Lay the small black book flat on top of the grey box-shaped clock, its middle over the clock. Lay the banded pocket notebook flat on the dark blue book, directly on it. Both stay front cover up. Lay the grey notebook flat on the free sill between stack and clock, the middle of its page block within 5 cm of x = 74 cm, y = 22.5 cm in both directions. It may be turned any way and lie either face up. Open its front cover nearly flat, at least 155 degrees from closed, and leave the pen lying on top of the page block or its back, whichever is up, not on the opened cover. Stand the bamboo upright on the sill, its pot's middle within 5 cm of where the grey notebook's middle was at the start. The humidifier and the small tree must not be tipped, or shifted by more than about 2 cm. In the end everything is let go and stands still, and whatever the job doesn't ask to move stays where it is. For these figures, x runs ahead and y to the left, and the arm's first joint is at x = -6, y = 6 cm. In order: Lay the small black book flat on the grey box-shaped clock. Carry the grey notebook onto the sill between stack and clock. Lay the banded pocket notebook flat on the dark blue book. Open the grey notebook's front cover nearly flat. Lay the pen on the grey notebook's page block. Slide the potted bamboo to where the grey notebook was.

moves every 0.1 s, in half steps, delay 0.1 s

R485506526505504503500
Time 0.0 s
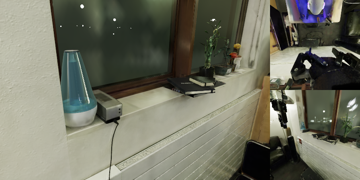C519 R629522369502600493423497437088e703456281

R471512553510508505500
R462518571515510508500
R458522585517512507500
R457522591517514507500
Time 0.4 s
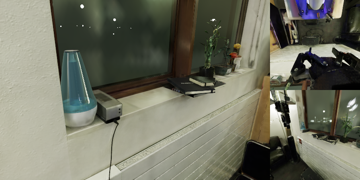C519 R624524377498600499421497439088e700455283

R459520590516516505500
R459518595518516505500
R457514597518516505500
R457512595518514505500
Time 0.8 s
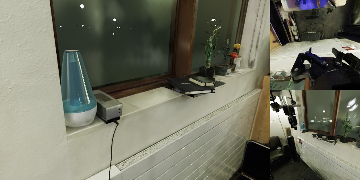C519 R618528388493600507418498443088e695453289

R455512596520514504500
R454512599521516506500
R455512596520516504500
R455512596518516505500
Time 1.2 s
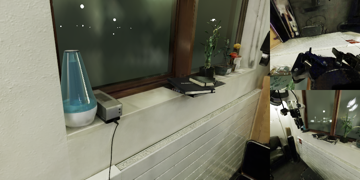C519 R612531399490598515415499448088e691451294

R454512599518514505500
R453512597519514507500
R454512599519514507500
R452514599519516507500
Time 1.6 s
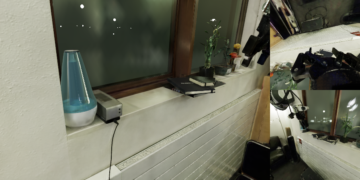C519 R605534412487596524412500453088e684451301

R453512597519514507500
R451514597519514507500
R451514597519514507500
R454512592519514507500
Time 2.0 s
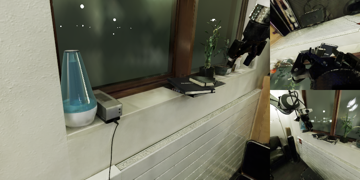C519 R598537425485593534409500459088e678451310

R464506572514512504500
R470504564512510505500
R472500557512508505500
R475498554512508505500
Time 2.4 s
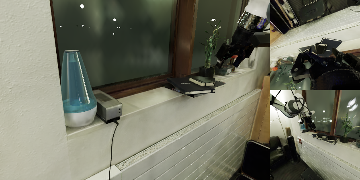C519 R594539434484590540407500463088e673453316

R479500546509508503500
R482500541509506501500
R482498537507506502500
R484496535507504502500
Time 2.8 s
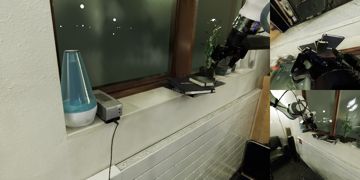C519 R591540438484589543406500466088e671454320

R486496534508504504500
R486496534508504504500
R489498531507504502500
R491496526506504500500
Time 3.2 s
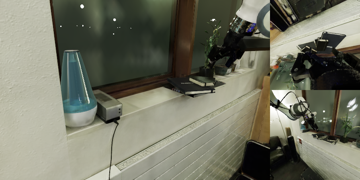C519 R590541441484588545406500466088e669454322

R494494521504504501500
R495492516
R496492514
R496492514
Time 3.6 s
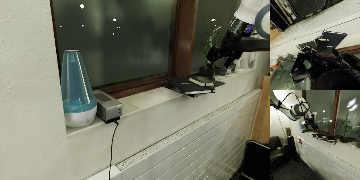C519 R589541442484588546405500467088e669455323

R498494513
R497496511
R498498507
R497500505
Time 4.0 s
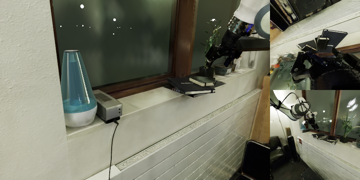C519 R589540443484587547405500468088e668455323

hold
hold
hold
hold
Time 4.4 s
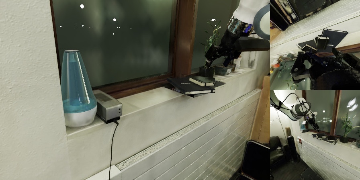C519 R589540444484587547405500468088e668455324

hold
R487526500
R474550504500502500500
R466566505
R467570508
R473560513500502500500
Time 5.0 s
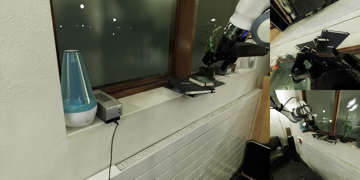C519 R585548444485587547405500469088e666457327

R480546515
R485530513
R489522512
R493518511
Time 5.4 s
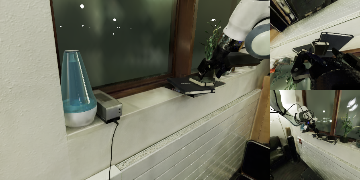C519 R583554446485587547405500470088e663459331

R495516510
R495516510
R497516511
R497518511
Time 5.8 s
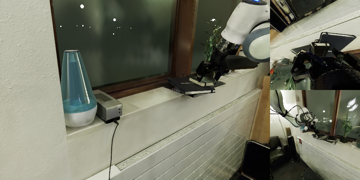C519 R582557447485587547405500470088e661460333

R497514509
R498508507
R499502503
R499500503
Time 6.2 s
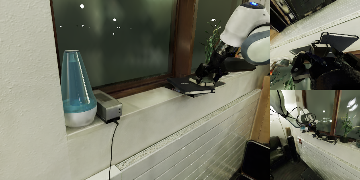C519 R582559448485587547405500470088e660461334

hold
hold
R500500500500502500460
R500500500500502500460
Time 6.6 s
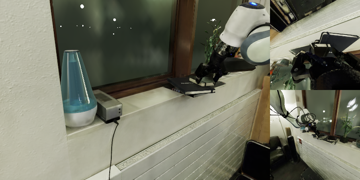C519 R582559448485587547405500470087e660461334

R500500500500500500460
R500500500500500500460
R502500499500500500460
R502500499500500500460
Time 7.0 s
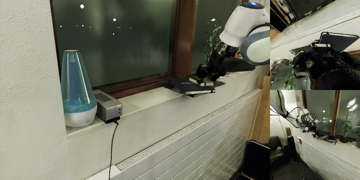C519 R582559448485587548405500470069e660461334

R502500499500500500460
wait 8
R495466504
R492432507
R466418498500496500490
R445414484497494499490
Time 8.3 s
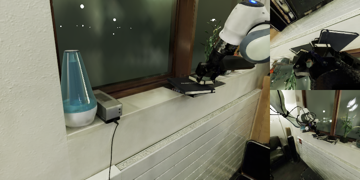C519 R581555450485586549404500471069e660461334

R422436466495490497490
R411460457495486497490
R406478454493486498490
R429492468494488500490
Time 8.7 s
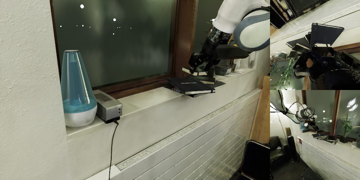C519 R569545445483585549406501466069e658461332

R428496472494490500490
R425496474496490499490
R414494468495488497490
R428494472495490497490
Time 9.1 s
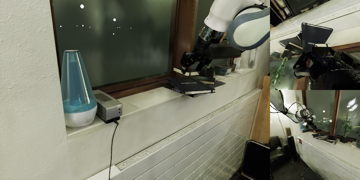C519 R558545441480586548408500461069e655462333

R427494468495490497490
R426492465496490499490
R418492459496490499490
R435492468496492499490
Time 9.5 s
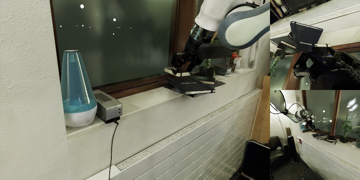C519 R548544436478586546410500456069e651464333

R434492462495494497490
R432492458495494497490
R424492451497494499490
R439492460497494499490
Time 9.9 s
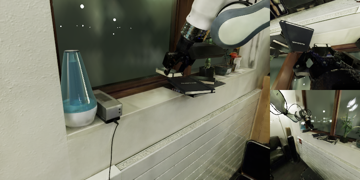C519 R538544430476586545412500453069e648466333

R438494457
R437492455497494499490
R431490446497494499490
R444492457
